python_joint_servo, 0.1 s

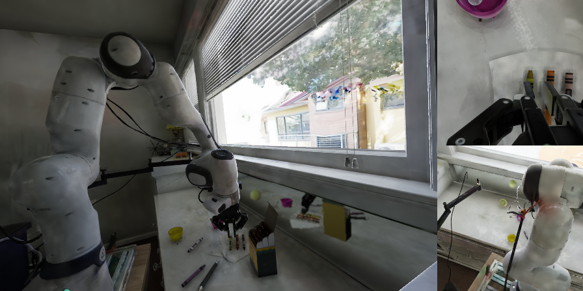R joints 5 15 8 -146 58 164 64, 453 108 31, 11 31 -95, 96 -28 2, 19. Camera 267 -531 415, 25 97 -6, 96 -26 -9
arm.servo_j([0.086, 0.262, 0.144, -2.541, 1.004, 2.863, 1.124])
arm.gripper.move(0.019)

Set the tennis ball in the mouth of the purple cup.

arm.servo_j([0.178, 0.127, 0.097, -2.547, 0.620, 2.735, 1.322])
arm.gripper.move(0.060)
